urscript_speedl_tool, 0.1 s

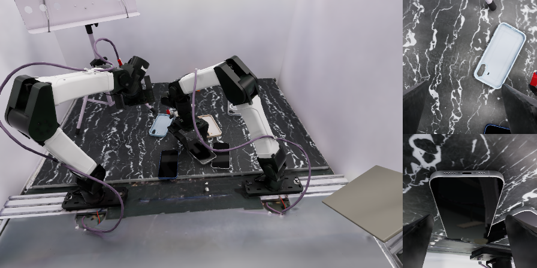R -26 688 725, 12 99 -5, 79 -6 61, 85. L -252 543 792, -18 66 73, 96 -6 29, 85. Camera 719, 0 66 75, 100 0 0

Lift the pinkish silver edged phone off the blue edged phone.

speedl(in_tool([0.004, -0.001, 0.033, 0.00, 0.00, 0.00]), a=5) # right
rq_move(0) # right
speedl(in_tool([0.000, 0.000, 0.000, 0.00, 0.00, 0.00]), a=5) # left
rq_move(0) # left
